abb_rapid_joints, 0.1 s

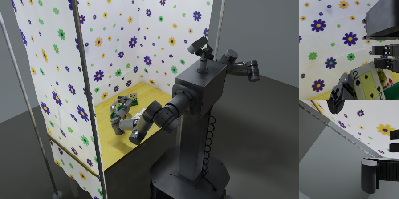R joints -157 40 -64 128 27 75 151, 339 -504 421, 94 -1 -33, -33 -1 -94, 124, tips -60 -29 152, -103 -169 146, -78 -189 142, -6 -90 64. L joints -117 -98 -104 38 -71 -69 40, 627 92 121, 97 23 0, 23 -95 22, 59, tips -57 76 133, -70 147 128, -43 163 129, -11 105 33. Camera -549 1265 1280, 49 -67 -56, -81 -59 0
T_ROB_R: MoveAbsJ [-156.7,40.3,-64.2,127.5,26.7,75.0,150.9], vmax, fine, tool0;
T_ROB_R: g_MoveTo 123.6;
T_ROB_R: Set_thumb [-60.1,-28.6,151.8];
T_ROB_R: Set_index [-102.8,-169.4,145.9];
T_ROB_R: Set_middle [-78.1,-189.4,142.3];
T_ROB_R: Set_ring [-5.5,-89.9,63.9];
T_ROB_L: MoveAbsJ [-117.1,-98.4,-103.8,37.6,-71.4,-68.7,40.2], vmax, fine, tool0;
T_ROB_L: g_MoveTo 59.2;
T_ROB_L: Set_thumb [-56.9,76.5,133.2];
T_ROB_L: Set_index [-69.8,147.1,128.2];
T_ROB_L: Set_middle [-43.2,163.4,129.1];
T_ROB_L: Set_ring [-10.9,104.7,32.7];

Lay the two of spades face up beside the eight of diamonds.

T_ROB_R: g_MoveTo 124.0;
T_ROB_R: Set_thumb [-60.4,-28.4,151.9];
T_ROB_R: Set_middle [-78.6,-190.2,142.2];
T_ROB_L: g_MoveTo 58.2;
T_ROB_L: Set_thumb [-56.7,76.6,133.1];
T_ROB_L: Set_index [-69.8,147.0,128.2];
T_ROB_L: Set_ring [-11.0,104.7,32.3];
